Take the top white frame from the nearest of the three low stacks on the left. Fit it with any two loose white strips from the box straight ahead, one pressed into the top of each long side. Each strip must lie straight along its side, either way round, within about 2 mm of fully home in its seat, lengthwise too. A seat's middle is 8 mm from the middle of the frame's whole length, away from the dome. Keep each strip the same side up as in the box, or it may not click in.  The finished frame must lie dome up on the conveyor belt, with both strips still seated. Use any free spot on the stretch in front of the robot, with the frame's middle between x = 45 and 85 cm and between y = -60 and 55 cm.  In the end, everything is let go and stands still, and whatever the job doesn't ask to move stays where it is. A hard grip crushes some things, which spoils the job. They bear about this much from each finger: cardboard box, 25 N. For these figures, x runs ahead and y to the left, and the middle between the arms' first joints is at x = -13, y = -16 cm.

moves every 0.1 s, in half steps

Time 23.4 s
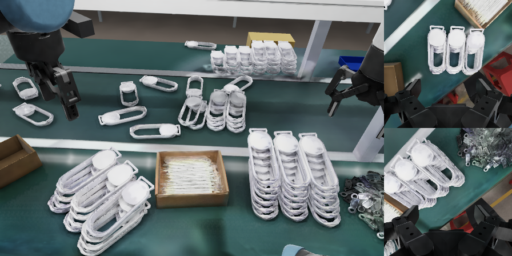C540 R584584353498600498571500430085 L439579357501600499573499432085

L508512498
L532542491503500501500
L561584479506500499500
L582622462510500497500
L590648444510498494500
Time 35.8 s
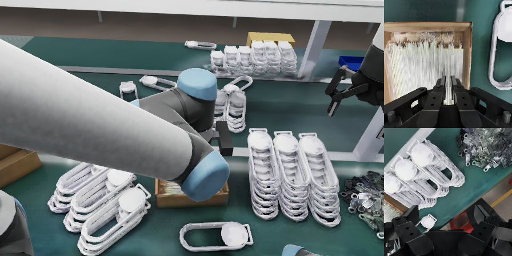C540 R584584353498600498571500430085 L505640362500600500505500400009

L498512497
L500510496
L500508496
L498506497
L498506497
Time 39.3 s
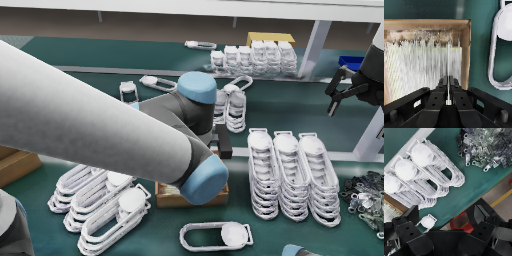C540 R584584353498600498571500430085 L504641361499600500505500400003

L509478483
L512476477
L510480478
L509480479
L508480477
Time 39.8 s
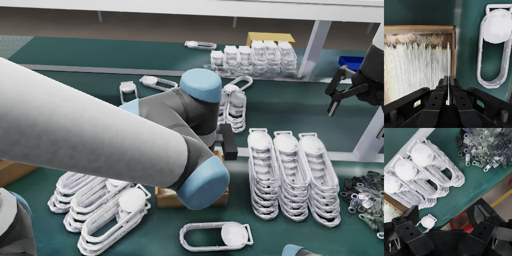C540 R584584353498600498571500430085 L506637356500600500505500400003

L509478476
L509480476
L509480479
L508480477
L509478476
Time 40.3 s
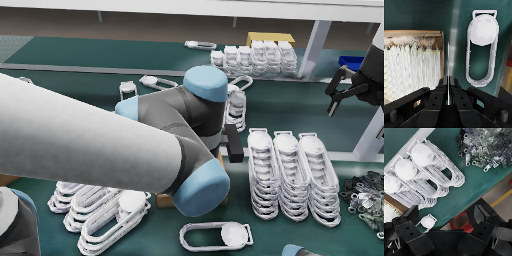C540 R584584353498600498571500430085 L508632350500600500505500400003

L509480476
L506486487
L502494496
hold
hold
L503498501
L501498502
L501498502
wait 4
L514518492
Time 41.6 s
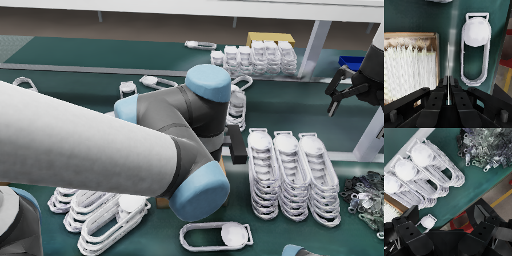C540 R584584353498600498571500430085 L509631348500600500505500400003

L538558469
L552596447
L544590447
L520550470
L502516492
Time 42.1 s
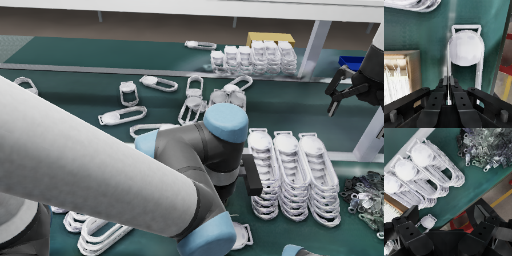C540 R584584353498600498571500430085 L517645340500600500505500400003

L496504498
L496504498
L496504498
L497504499
L497504499
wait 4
L500506500
L500512500
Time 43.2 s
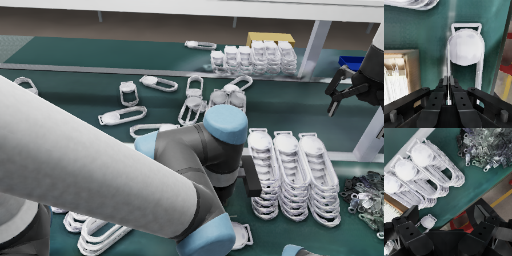C540 R584584353498600498571500430085 L517645339500600500505500400003

L500516500
L500516500
L500514500
L500512500
L500510500
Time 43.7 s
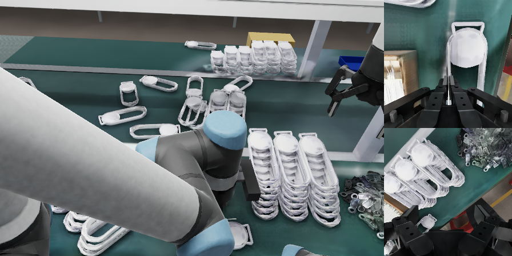C540 R584584353498600498571500430085 L517649339500600500505500400003

L500510500
L499508498
L499506498
hold
hold
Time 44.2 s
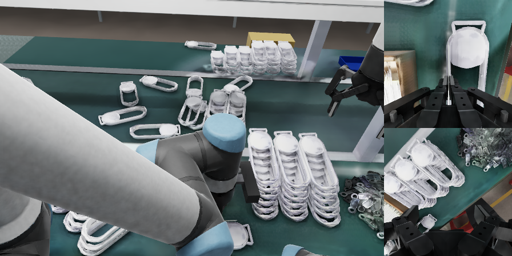C540 R584584353498600498571500430085 L517650339500600500505500400003

hold
hold
L500502500500500500514
L500502500500500500506
hold
L500500500500500500494
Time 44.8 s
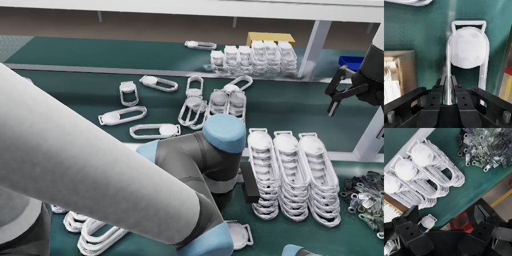C540 R584584353498600498571500430085 L517650339500600500505500400009

L500488500
L500476500
L501466502
L501464502
L503464501
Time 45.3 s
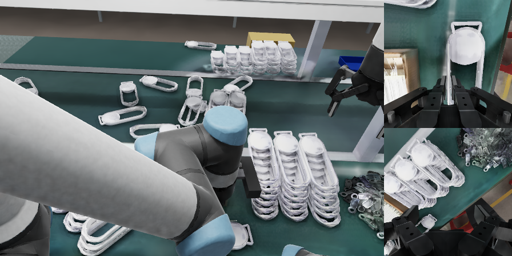C540 R584584353498600498571500430085 L516645339499600500505500400009

L503462501
L504462502
L504462502
L504464502
L503470501
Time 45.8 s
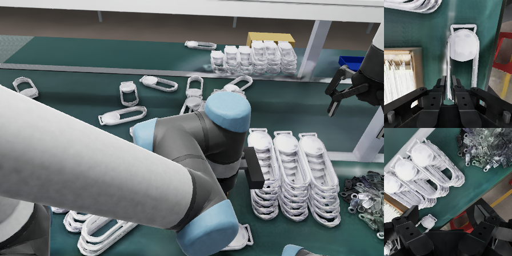C540 R584584353498600498571500430085 L516638339499600500505500400009

L503480501
L503490501
L504494502
L504496502
L504496502
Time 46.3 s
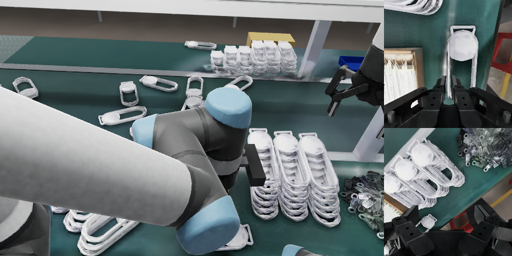C540 R584584353498600498571500430085 L516636339500600500505500400009

hold
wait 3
L498504501500500500493
L498508501500500500493
L500520500500500500494
L499530498
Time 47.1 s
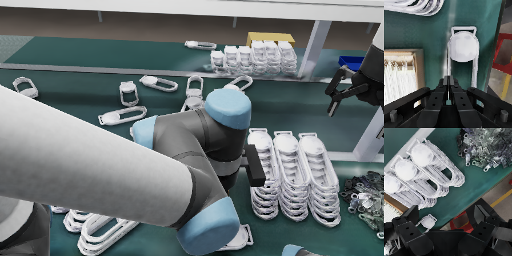C540 R584584353498600498571500430085 L517637340500600500505500400002

L497536499
L496524498
L497524499
L496526498
L496530498
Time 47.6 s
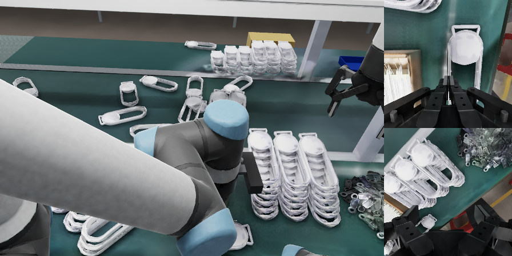C540 R584584353498600498571500430085 L517643340500600500505500400002

L496528498
L497524499
L497522499
L496516498
L496516498
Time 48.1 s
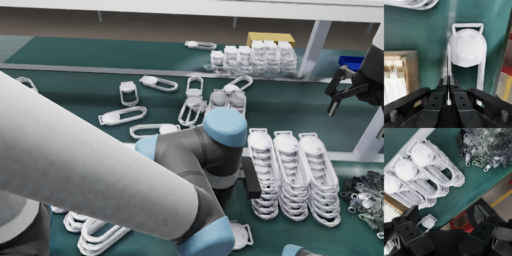C540 R584584353498600498571500430085 L517647340500600500505500400002

L496514498
L497514499
L496512498
L496512498
L496508498
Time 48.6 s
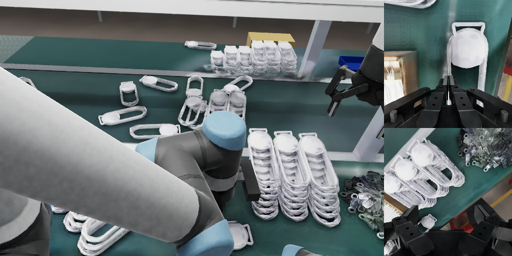C540 R584584353498600498571500430085 L517649340500600500505500400002

L497506499
L497504499
L497504499
L499504498500500500514
L499504498500500500507
L499504498500500500505
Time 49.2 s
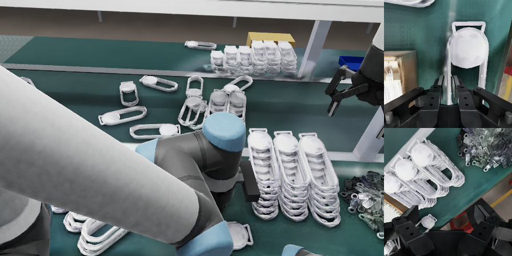C540 R584584353498600498571500430085 L517650339500600500505500400012

L499502498501500502494
L499488498
L500476500
L501466502
L503466501
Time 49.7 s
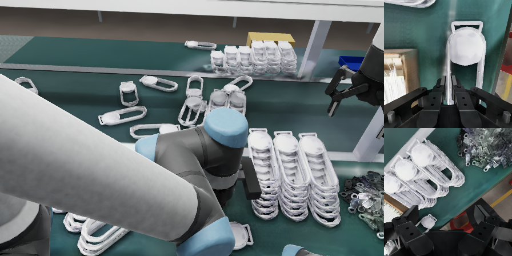C540 R584584353498600498571500430085 L516647339499600500505500400009

L503464501
L503464501
L503464501
L503464501
L503462501
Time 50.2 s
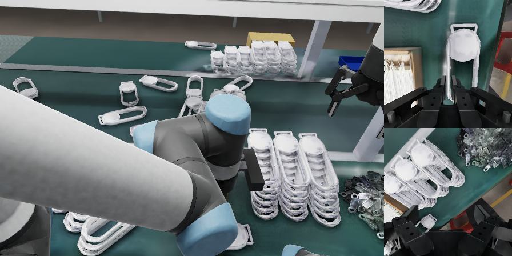C540 R584584353498600498571500430085 L516640339499600500505500400009

L503472501
L503486501
L503496501
L503496501
L503496501
L503496501
hold
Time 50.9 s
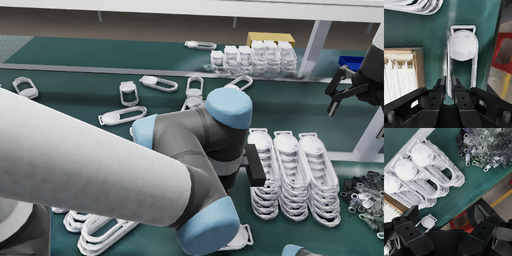C540 R584584353498600498571500430085 L516636339500600500505500400009

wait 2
L488500532
L458500603
L419500664
L416502652
L449502580
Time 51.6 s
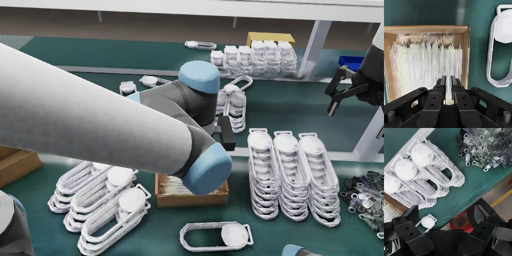C540 R584584353498600498571500430085 L505636363500600501505501400009

L485504522
hold
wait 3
L500508500
L499512498
L499516498
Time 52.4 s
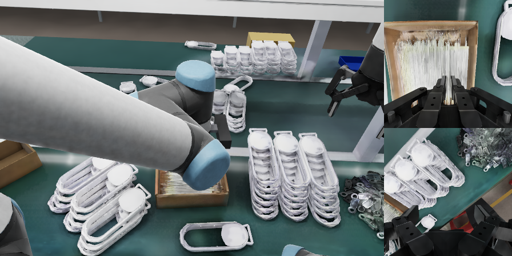C540 R584584353498600498571500430085 L504637365500600501505501400009

L499516498
L499516498
L498514497
L498512497
L498512497
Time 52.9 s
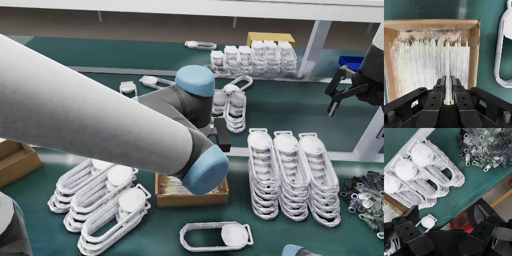C540 R584584353498600498571500430085 L504640365500600501505501400009

L498512497
L498512497
L498510497
L498510497
L498508497
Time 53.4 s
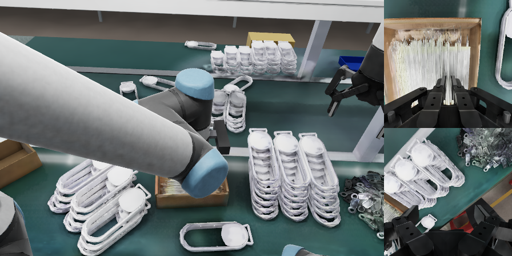C540 R584584353498600498571500430085 L504641364500600501505501400009

L499508498
L499508498
L499508498
L498508497
L498508497
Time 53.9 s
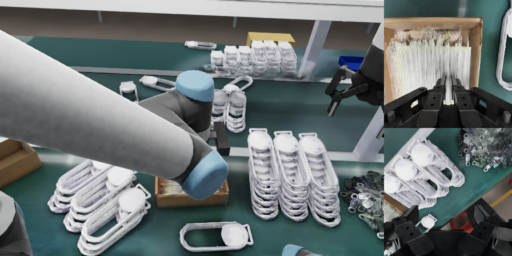C540 R584584353498600498571500430085 L504642364500600501505501400009

L498508497
L499508498
L499508498
L499508498
L498508497
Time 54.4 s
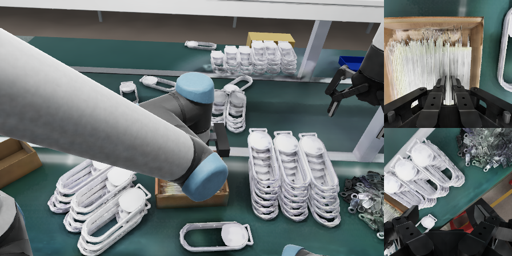C540 R584584353498600498571500430085 L504643365500600501505501400009

L498506497
L498504497
L499502498
L499504498
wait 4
L499500498498500501493
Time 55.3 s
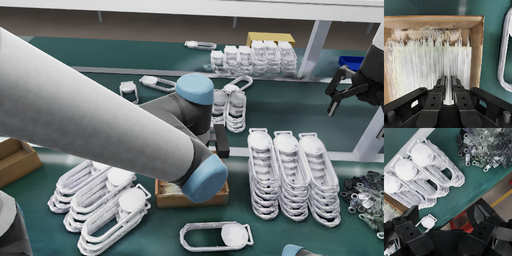C540 R584584353498600498571500430085 L504644364500600501505501400009

L499500498498500501493
L499500498500500500494
hold
hold
hold
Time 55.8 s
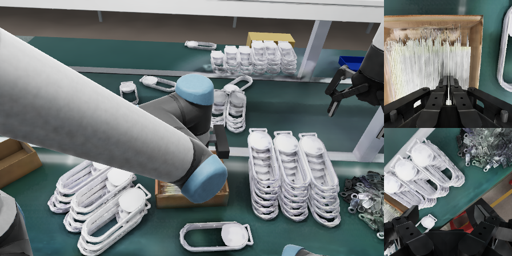C540 R584584353498600498571500430085 L504644364500600500505500400002

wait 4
L500492500
L500484500
L502478492
L506476483
L508476477
L505480481
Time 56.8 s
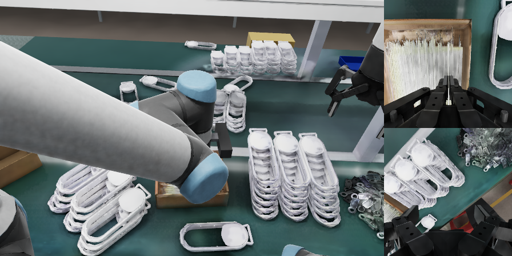C540 R584584353498600498571500430085 L504640361499600500505500400002

L505480481
L506480478
L506478474
L504482479
L504480479
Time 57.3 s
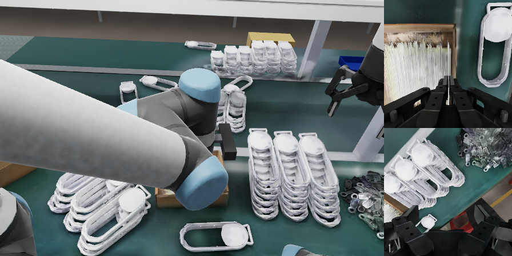C540 R584584353498600498571500430085 L505637356500600500505500400002

L506480478
L506476474
L504482479
L504482479
L504480479
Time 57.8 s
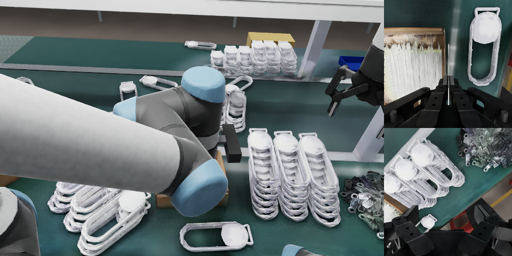C540 R584584353498600498571500430085 L507633351500600500505500400002

L506476474
L504480479
L503490489
L499496498
hold
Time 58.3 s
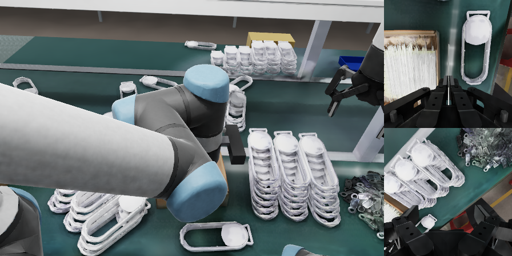C540 R584584353498600498571500430085 L508630348500600500505500400002

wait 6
L518518471
L551562408
L567598348
L554590356
L522546423
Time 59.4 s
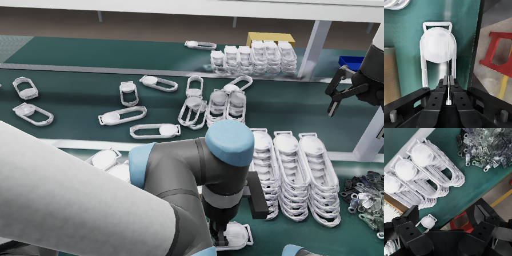C540 R584584353498600498571500430085 L517644326500600500505500400002

L506514478
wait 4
L502504499
L502508499
L502510499
L500508500
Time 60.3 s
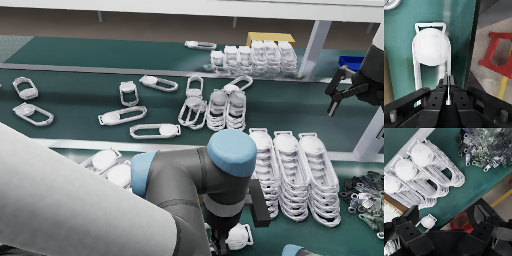C540 R584584353498600498571500430085 L517646324500600500505500400002

L500508500
L500508500
L500508500
L499506498
L499504498
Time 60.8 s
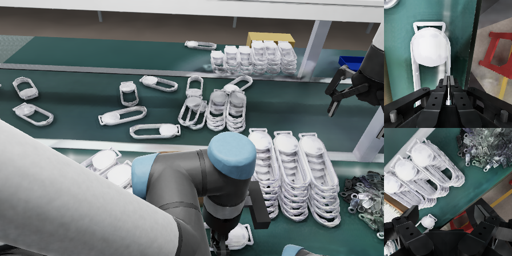C540 R584584353498600498571500430085 L517648324500600500505500400002

L500504500
L500506500
L500506500
L500506500
L500506500
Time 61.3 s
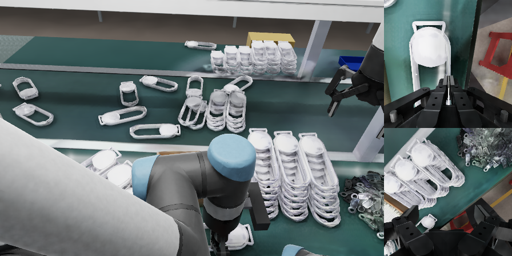C540 R584584353498600498571500430085 L517649324500600500505500400002

L500506500
L498506501
L498506501
L498506501
L500504500
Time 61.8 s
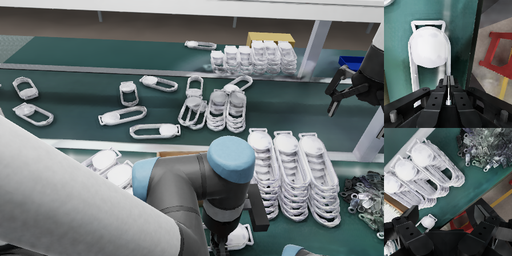C540 R584584353498600498571500430085 L517650324500600500505500400002

hold
L500502500500500500514
L500502500500500500514
L500502500500500500513
hold
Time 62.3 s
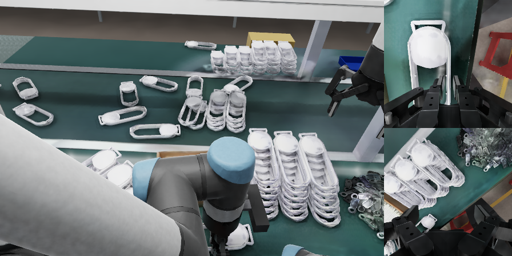C540 R584584353498600498571500430085 L517650324500600500505500400016

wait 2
L497506499
L496512500
L496516500
L498514501
L498508501
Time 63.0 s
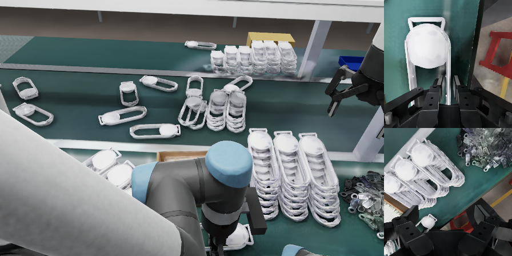C540 R584584353498600498571500430085 L517653324500600500505500400016

L500504500
L500502500500500500484
L500502500500500500484
L500500500500500500485
L500498500500500500494
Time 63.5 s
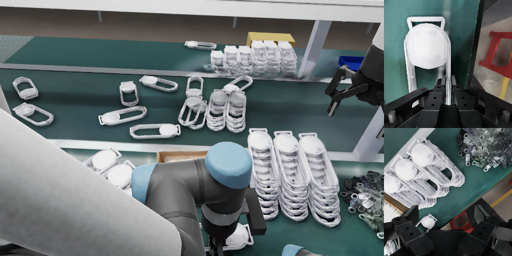C540 R584584353498600498571500430085 L517653324500600500505500400007

L500500500500500500494
L500498500500500500494
L500488500
L500476500
L500468500
L503466501
L503466501
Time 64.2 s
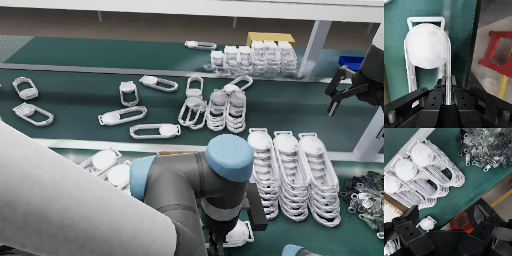C540 R584584353498600498571500430085 L516649324499600500505500400007

L503466501
L503464501
L503466501
L503466501
L503466501
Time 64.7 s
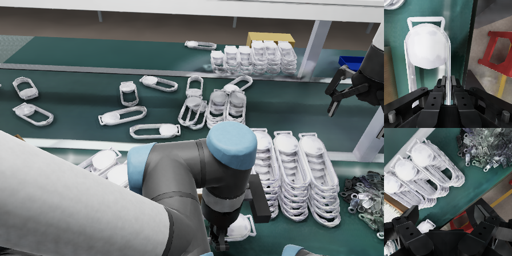C540 R584584353498600498571500430085 L516641324499600500505500400007

L503466501
L494470501
L485474502
L476476502
L473478502
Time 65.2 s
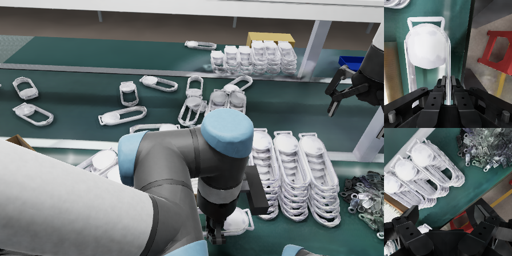C540 R584584353498600498571500430085 L513635324499600500505500400007

L482486501
L491492501
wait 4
L501498506500498500494
L503496526500494500494
L507492552500486500494
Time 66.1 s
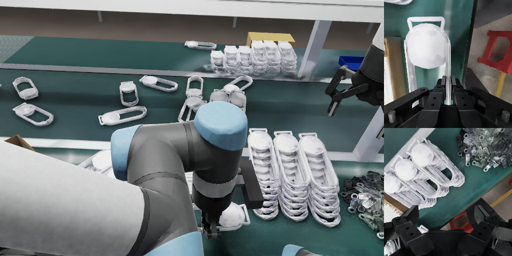C540 R584584353498600498571500430085 L512634327500600500508500400007

L507490584500478500494
L502488612500470500494
L493488640500466500494
L477490665500462500494
L456496689500458500494
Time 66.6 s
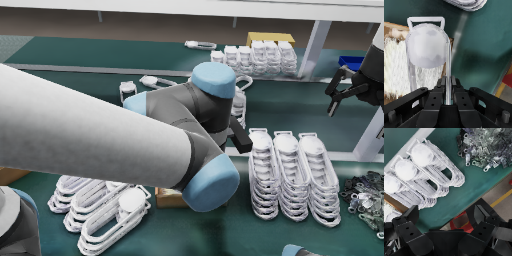C540 R584584353498600498571500430085 L510631356500600500532500405007

L431500706500454500494
L399506715500450500494
L368514716499450498494
L336522712499450498494
L310528699500452500494
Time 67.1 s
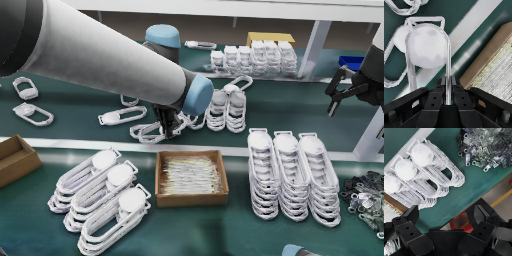C540 R584584353498600498571500430085 L486633400500600500563500422007

L287532680498452501494
L275534654498454501494
L270538625500458500494
L279538597500462500494
L296536571500468500494
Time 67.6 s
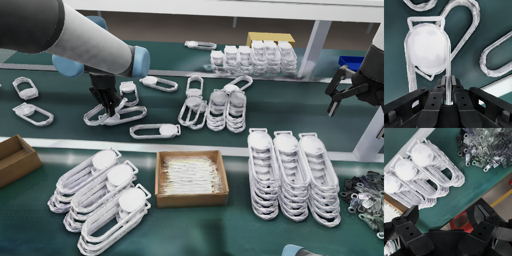C540 R584584353498600498571500430085 L436641434500600500586500449007

L327532548500472500494
L369526529500480500494
L419516516500488500494
L466508508
L491504505
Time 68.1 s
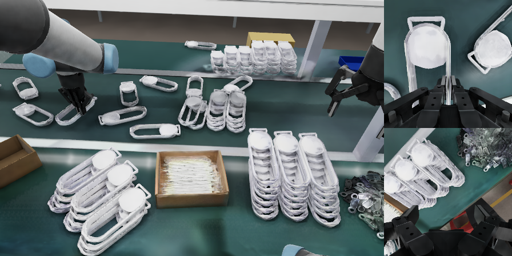C540 R584584353498600498571500430085 L409645441500600500593500462007

L500502504
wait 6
L500508500
L500512500
L500516500
L501516497
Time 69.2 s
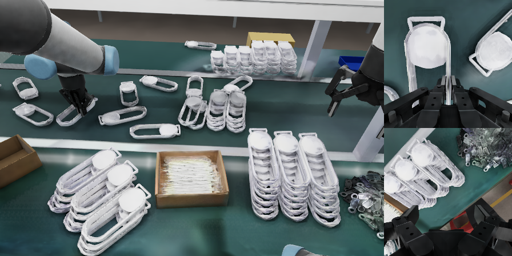C540 R584584353498600498571500430085 L409647441500600500593500462007

L501516497501500502494
L501514497
L501512497
L501510497
L501510497
